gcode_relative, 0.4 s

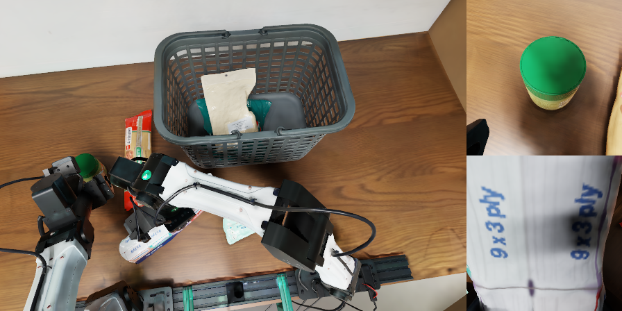R 188 127 109, -8 11 -99, 84 55 -1, 59. L 301 345 108, 72 22 -66, 30 -96 0, 97. Camera 21 -1 830, 39 -5 -92, -13 -99 0

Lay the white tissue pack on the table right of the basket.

T1 G91 G1 X-5.6 Y-24.8 Z11.8 A-0.7 B-0.1 C-12.2 S19.1
T2 G91 G1 X0.0 Y0.0 Z0.0 A0.0 B0.0 C0.0 S98.4
